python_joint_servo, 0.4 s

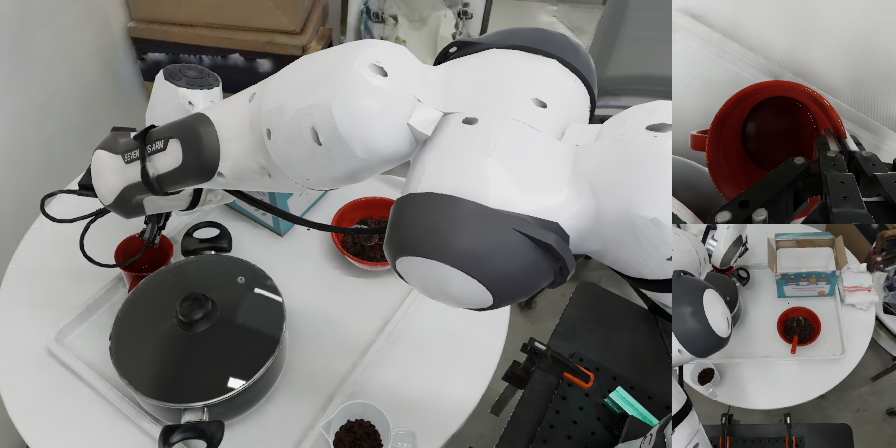R joints 22 55 -22 -78 48 144 126, 801 101 83, 32 22 -92, 51 -86 -2, 6. Camera 221 381 749, 39 -54 -74, -81 -58 0
arm.servo_j([0.383, 0.964, -0.381, -1.368, 0.830, 2.513, 2.191])
arm.gripper.move(0.006)

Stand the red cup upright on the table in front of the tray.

arm.servo_j([0.441, 0.784, -0.470, -1.408, 0.743, 2.387, 2.275])
arm.gripper.move(0.000)
